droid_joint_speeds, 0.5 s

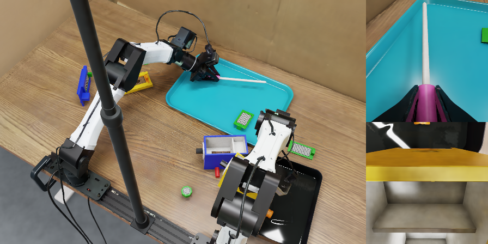R joints 4 86 62 -76 -8 95, 212 -214 127, -15 11 -98, -99 2 15, 70. L joints -4 149 113 -18 51 46, 573 73 42, 30 -81 -50, -94 -35 2, 18. Camera -259 -285 1067, 48 29 -83, 51 -86 -1

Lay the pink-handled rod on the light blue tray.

[0.00, 0.00, 0.00, 0.00, 0.00, 0.00, 0.68, 0.00, 0.03, -0.03, 0.08, -0.01, -0.01, 1.00]
